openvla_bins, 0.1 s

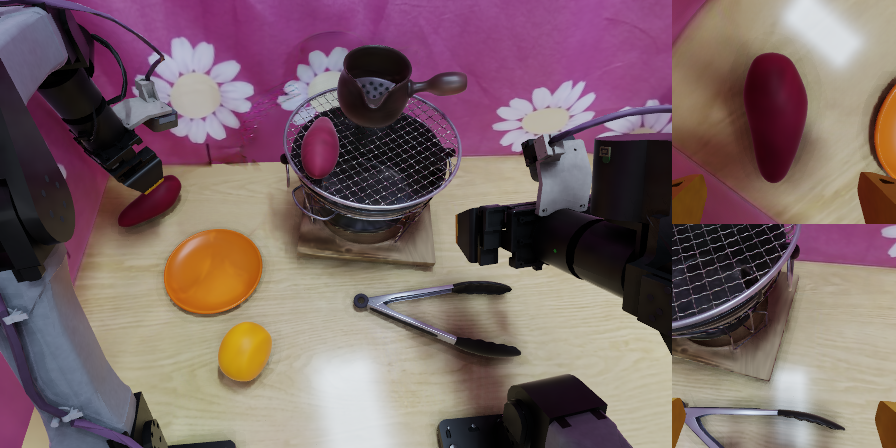R 205 -7 479, -17 -23 96, 98 -12 15, 92. L -314 -83 626, 6 49 87, 77 54 -35, 73. Camera 585, 6 -58 -81

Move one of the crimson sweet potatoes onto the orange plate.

128 128 128 128 128 128 255 128 128 128 128 128 128 198
